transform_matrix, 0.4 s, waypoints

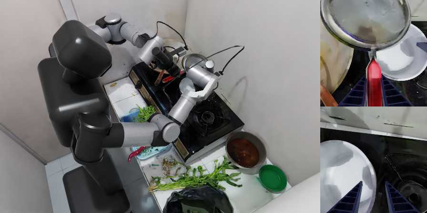R 584 -85 195, 44 27 -86, 24 -95 -18, 40. L 493 52 269, 58 4 -81, 7 -100 0, 23. Camera 47 -612 1081, 27 52 -81, 89 -46 0
right matrix: 0.868 0.237 0.436 0.584 0.124 -0.954 0.272 -0.085 0.481 -0.182 -0.858 0.195; gripper: 0.040
left matrix: 0.809 0.071 0.583 0.493 0.058 -0.997 0.041 0.052 0.585 0.000 -0.811 0.269; gripper: 0.023

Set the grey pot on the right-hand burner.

right matrix: 0.869 0.243 0.432 0.589 0.131 -0.953 0.274 -0.082 0.478 -0.182 -0.859 0.181; gripper: 0.000
left matrix: 0.809 0.072 0.583 0.493 0.060 -0.997 0.041 0.052 0.585 0.001 -0.811 0.269; gripper: 0.000
